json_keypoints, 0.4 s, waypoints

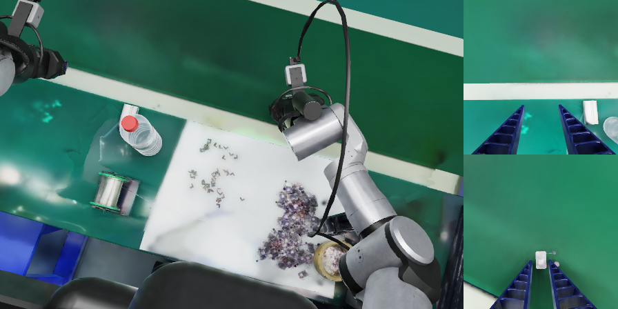R 518 -65 10, 48 23 -85, 42 -91 0, 26. L 424 453 164, 44 0 -90, -1 -100 0, 50. Camera 185 -6 1056, 16 4 -99, 27 -96 0
{"right": {"points": [460.4, -91.7, 112.0, 508.4, -43.9, 10.4, 527.7, -85.3, 10.2]}, "left": {"points": [371.3, 452.6, 272.0, 423.4, 417.9, 163.9, 423.8, 487.6, 164.1]}}

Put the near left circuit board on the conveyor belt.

{"right": {"points": [416.6, -87.0, 167.5, 461.7, -45.7, 61.7, 472.7, -90.7, 58.9]}, "left": {"points": [371.2, 452.5, 271.7, 423.3, 417.1, 163.6, 423.7, 488.0, 163.8]}}
